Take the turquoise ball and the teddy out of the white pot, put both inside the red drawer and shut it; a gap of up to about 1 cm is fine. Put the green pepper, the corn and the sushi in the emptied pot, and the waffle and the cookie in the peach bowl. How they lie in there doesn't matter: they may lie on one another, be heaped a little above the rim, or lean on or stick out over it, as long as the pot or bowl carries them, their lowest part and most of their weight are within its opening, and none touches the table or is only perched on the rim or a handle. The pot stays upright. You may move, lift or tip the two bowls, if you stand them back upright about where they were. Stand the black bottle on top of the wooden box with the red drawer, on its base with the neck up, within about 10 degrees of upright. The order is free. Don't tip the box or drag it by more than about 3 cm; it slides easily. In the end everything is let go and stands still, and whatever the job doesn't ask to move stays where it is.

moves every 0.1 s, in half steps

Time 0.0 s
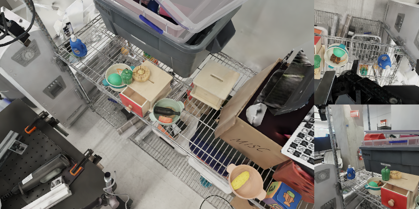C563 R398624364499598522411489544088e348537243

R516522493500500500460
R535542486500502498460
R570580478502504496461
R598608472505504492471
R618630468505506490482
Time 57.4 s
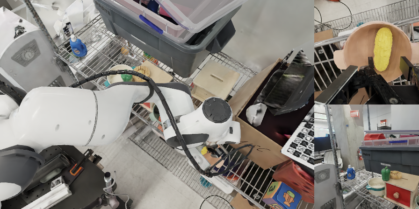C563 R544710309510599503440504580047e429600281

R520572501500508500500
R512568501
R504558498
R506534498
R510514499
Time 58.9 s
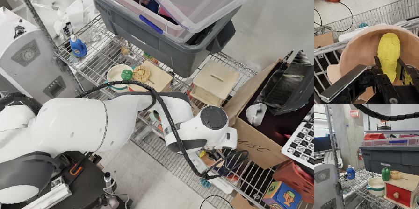C563 R546721308512599502442505582028e431609281

R496502504502500500472
R496502502
R494502500
R494502500
R494502500
R488484493
R481466489
R481446485
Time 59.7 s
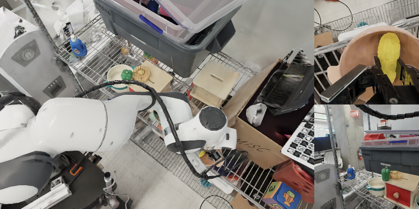C563 R545720308512599503443504582028e431608281

R481424481
R485422483
R485428485
R485448487
R485468489498496504490
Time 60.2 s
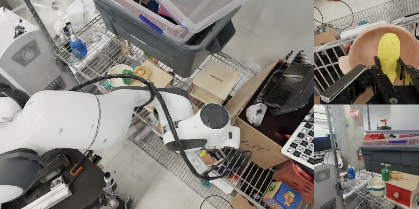C563 R545711307513599504444504582028e429600280

R490480493496496504490
R500484496496496504490
R500484496496496504490
R500484496496496504490
R500484496496496504490
R500484496496496504490
R500484496496496504490
R502484496
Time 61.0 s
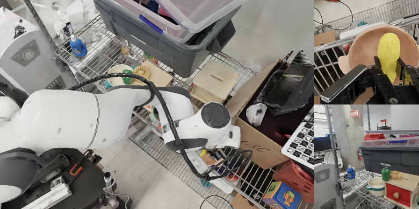C563 R545710307512599504443503582028e429599280

R502488494
R502492494
R500498494
hold
hold
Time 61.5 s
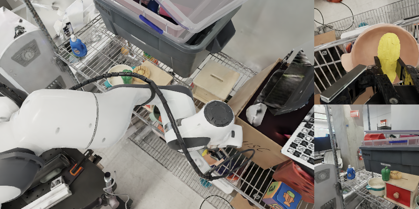C563 R545709306511599503442504581028e429599280

hold
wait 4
R486478507
R471454516
R443420544
R419394571500500502490
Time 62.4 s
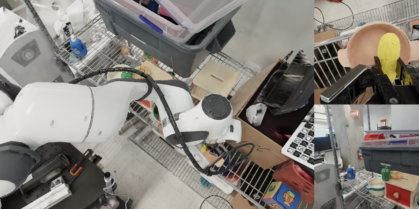C563 R543704310512599502441505580028e427595282

R399382598500496504490
R387384611500494504490
R378398614498494506490
R376410612498492506490
R377422610498492506490
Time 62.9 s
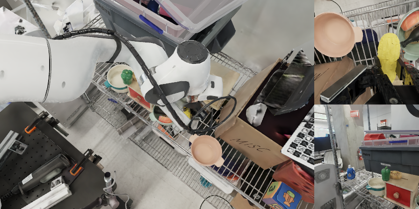C563 R526684335510599502436505577028e415578290

R379430610498490506490
R384436615498490506490
R388440621498488506490
R389446627498488506490
R389450629498486504490
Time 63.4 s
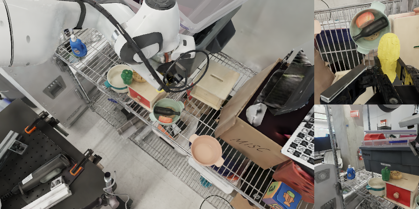C563 R505673359507600501429505570028e405571296

R387458629498486504490
R383464629498486504490
R378476624498488504490
R374486620498488504490
R365508605498488504490
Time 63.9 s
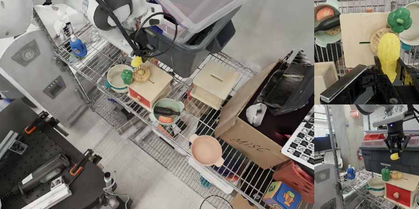C563 R482669384505600499422504563028e396570303

R360526591498488504490
R365564565500488504490
R375598544500488504490
R405634518500490502490
R428658501502492502490
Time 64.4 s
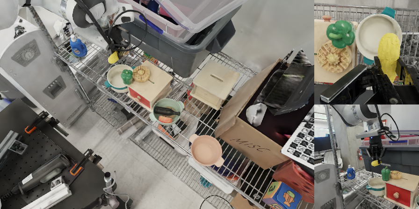C563 R457684394501600496417503556028e390571309

R464668502504494500490
R489668509504494500490
R503644516506496498490
R509622521506496498490
R507588518508496499490
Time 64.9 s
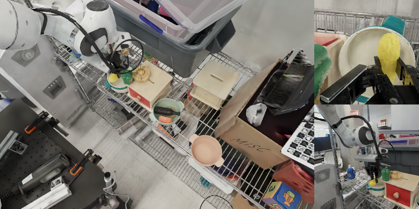C563 R453713392501600494416504554028e393582315

R503564516508498499490
R503536516510498501490
R503516520510498501490
R503504520510498501490
R503500522508498501490
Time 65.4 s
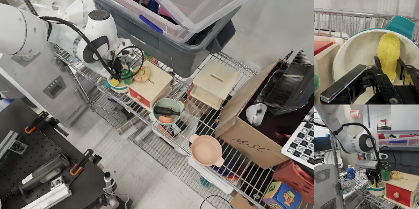C563 R453719391502600494416505554028e394586316

R503500520508498501490
R503500520508498501490
R503500516508498501514
R503502510504498500513
R502502504502500500513
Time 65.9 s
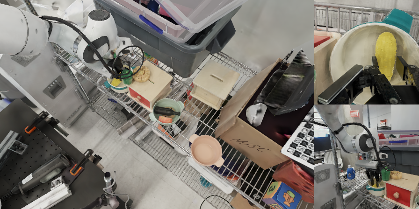C563 R454719393502600497415503553038e395586316

R500502502500500500505
hold
hold
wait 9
R496476496
R492450493
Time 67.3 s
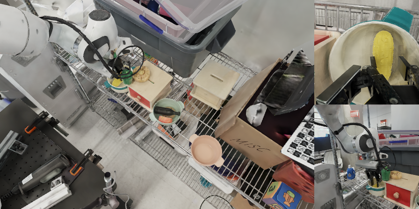C563 R454718394502600498415503553040e395586316

R503404514500500500522
R514362531500500502522
R520336531498520502519
R522328528498540502510
R523340510498566504500
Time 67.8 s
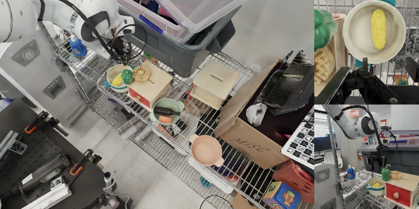C563 R459695401503600500421502562063e393579313

R522354497498584504500
R519380459500596506500
R515400427500600506500
R515434397500600506500
R512460377499598508500
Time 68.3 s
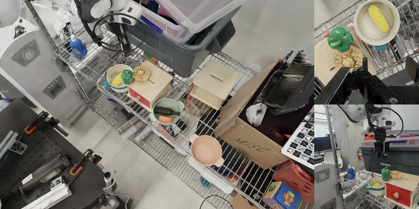C563 R468675395503600500468501595063e390571308

R498488374501584508500
R490504381502572506500
R482510407504552504500
R476512430504538504500
R473506456504524504500
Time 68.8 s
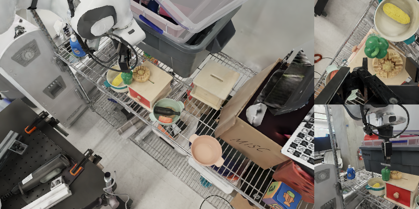C563 R471676378501600498503502600063e389564303

R474498472504516504500
R475494484504510502500
R477492488504508502500
R479492489504508502500
R481494487504508502500
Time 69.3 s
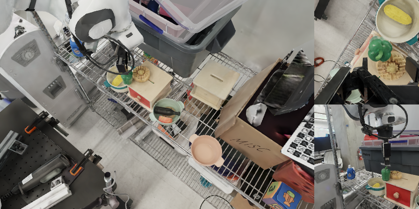C563 R470676377501600499507501600063e388563302

R483494487502506502500
R487496489
R492498495
hold
hold
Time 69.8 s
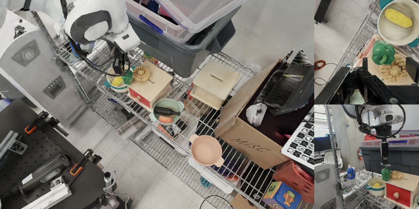C563 R468675375500600500509500600063e387561301

R504502502
R504502502
R504502502
R504502502
R504502502
R504502502
R504502502
R504502502
R504502502
R504502502
R504502502
R504502502
R504502502
R504500502
R504500502
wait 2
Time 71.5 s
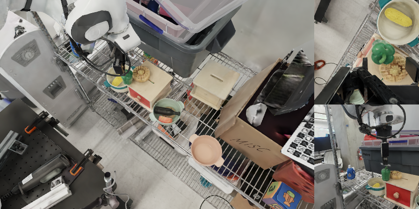C563 R468676375500600500509500600063e387561301

hold
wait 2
R500522500
R502544500
R504562502
R504570502
